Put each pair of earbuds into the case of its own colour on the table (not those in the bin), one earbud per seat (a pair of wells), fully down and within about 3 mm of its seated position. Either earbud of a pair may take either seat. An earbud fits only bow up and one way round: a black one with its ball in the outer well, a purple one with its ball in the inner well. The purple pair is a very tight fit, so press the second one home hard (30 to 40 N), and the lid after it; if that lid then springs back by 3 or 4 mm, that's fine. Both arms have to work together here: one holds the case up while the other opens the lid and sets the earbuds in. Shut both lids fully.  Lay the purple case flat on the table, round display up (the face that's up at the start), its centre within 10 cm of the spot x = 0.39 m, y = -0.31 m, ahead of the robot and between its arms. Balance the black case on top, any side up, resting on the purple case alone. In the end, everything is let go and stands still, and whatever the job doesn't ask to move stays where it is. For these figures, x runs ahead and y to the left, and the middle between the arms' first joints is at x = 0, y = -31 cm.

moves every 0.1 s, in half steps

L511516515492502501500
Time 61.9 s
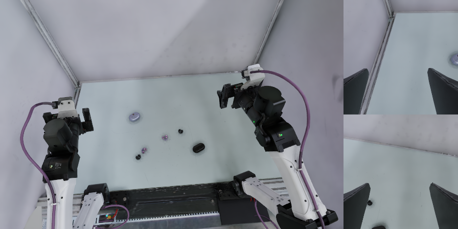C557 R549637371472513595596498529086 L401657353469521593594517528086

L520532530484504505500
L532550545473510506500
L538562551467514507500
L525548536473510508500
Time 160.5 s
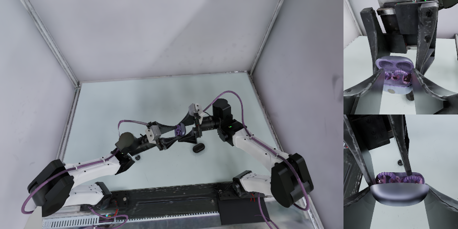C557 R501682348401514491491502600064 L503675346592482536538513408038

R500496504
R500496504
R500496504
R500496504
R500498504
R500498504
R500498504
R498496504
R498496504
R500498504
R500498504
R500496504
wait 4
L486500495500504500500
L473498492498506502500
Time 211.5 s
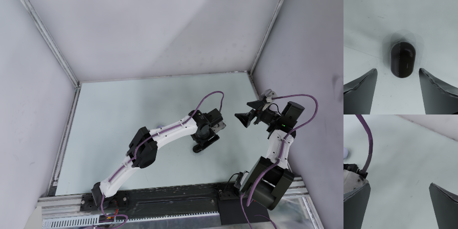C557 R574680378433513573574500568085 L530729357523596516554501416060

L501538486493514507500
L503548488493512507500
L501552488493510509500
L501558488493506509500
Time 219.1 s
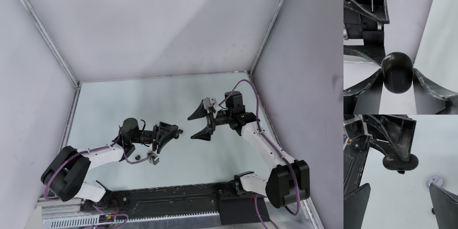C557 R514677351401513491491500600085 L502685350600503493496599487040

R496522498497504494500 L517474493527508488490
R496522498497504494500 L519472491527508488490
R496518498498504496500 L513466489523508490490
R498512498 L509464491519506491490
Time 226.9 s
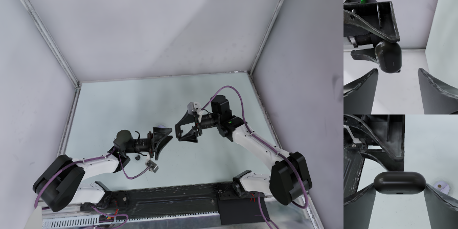C557 R501682349402519490489501599068 L496685347600499508501600500058

L512506503496494500500
L516506503496494500500
L514506503
L508500505
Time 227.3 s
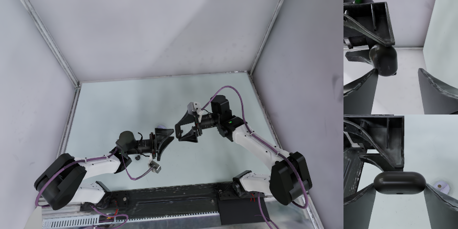C557 R501682349402519490489501599068 L498687347600501510499600499058

L504494504
L502492502
L504490500
L504490498
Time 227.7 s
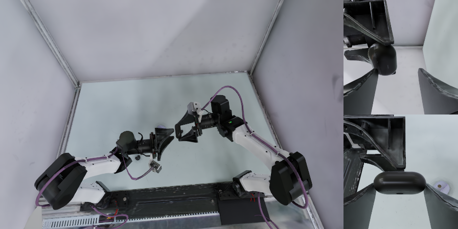C557 R501682349402519490489501599068 L498687347599501511500600499058

L504492498
L502494500
hold
hold
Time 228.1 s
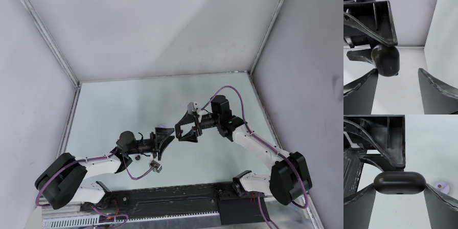C557 R501682349402519490489501599068 L498686347599499511501600499058

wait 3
L502502500
L502504500
L504504500500502502500
L506502500
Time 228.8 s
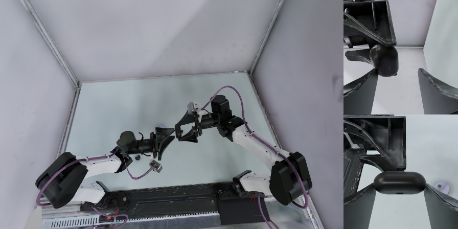C557 R501682349402519490489501599068 L499686347599500511501600498058

L508500499
L508504499
L510506497
L510504499
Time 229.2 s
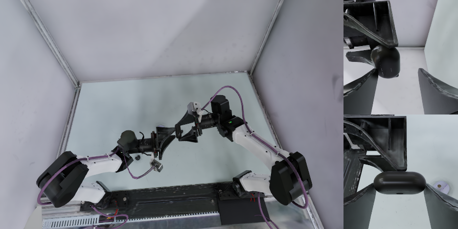C557 R501682349402519490490501599068 L499685348599499511501600499058

L512504499
L514506497
L512512495
L508516495496502504500
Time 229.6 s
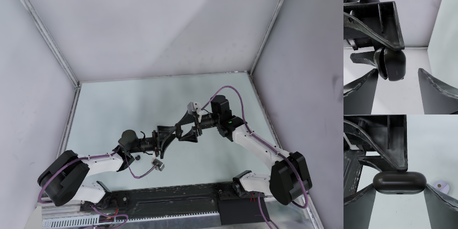C557 R501682349402519490490501599068 L501684348599498511502600501058

L504518494496502506500
L504520494496504506500
L502520494494504505500
L502520494496504506500
L502520494494502505500
L502520496496502506500
L502520496496502506500
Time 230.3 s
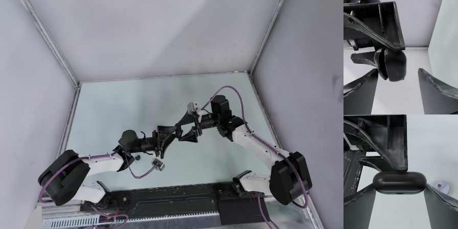C557 R501682349402519490490501599068 L501684348599497511503600501058

L502518496496502506500
L502518496494502505500
R498496500 L502516496494502505500
R498496500 L500514496496502504500
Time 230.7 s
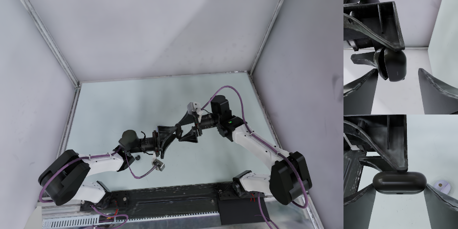C557 R502682349402519490490502599068 L501684348599498511502600501058

R498494500 L500512496
R498494500 L500512496
R498494500 L500512496
R500494500 L500512496
R500494500 L500512496
R498494500 L500510498
R500496500 L500510496
R500496500 L500510496
R498496500 L500510498
R500496500 L500510498
R500496500 L500510498
R500496500 L500510498
R498496500 L502508498
R500496500 L504506498
R500496500 L506504498
R498496500 L508502499
R498496500 L512500499
R498496500 L516498499
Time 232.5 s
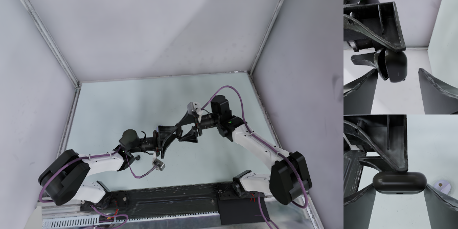C557 R502682349402519490490502599068 L502684348599498510502600501059

R498496500 L518498499
R498496500 L518500499
R498496500 L516500499
L514500501
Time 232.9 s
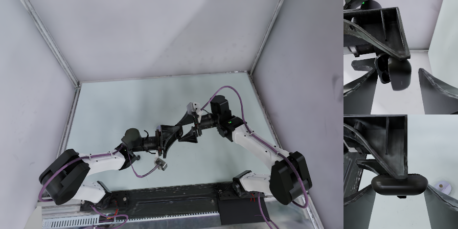C557 R501682348402519489489501599068 L504682348600498509501600501059

R502498502 L512500503
R504500504 L512500505
R504500504 L508498505498496502523
R504502504 L502494506498496500523
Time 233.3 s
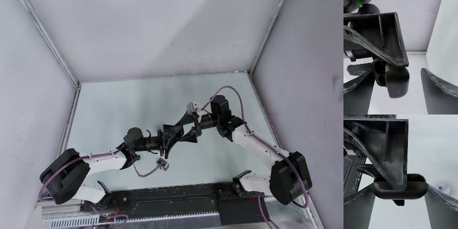C557 R501681348402518488488500599068 L506683347600501508499600498073

R504504504 L498490506500494498516
R504506502 L495478510504494494500
R502506502 L495476510504494494500
R502506502 L495476510506494495500
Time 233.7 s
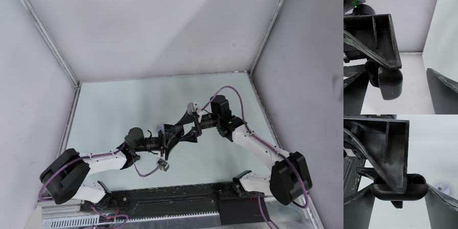C557 R501681348402518488488499599068 L507684347600503507498600497082

R502506502 L495476510506494495500
R502506502 L493476509507494493500
R502506502 L495476510507494493500
R502506502 L495476510507494493500
R502506502 L495478508506494495500
R502506502 L495480508504496494500
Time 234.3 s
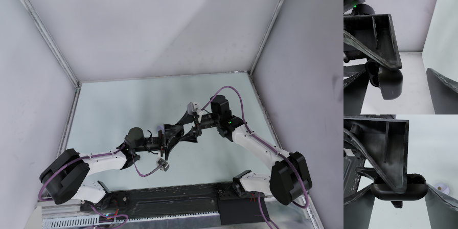C557 R501681348402518489488499599068 L507684347600503508497600496082

R502506500 L496480506504496494500
R502504500 L498480506504496494500
R502504498 L498480506504498494500
R502504498 L498482504504498494500
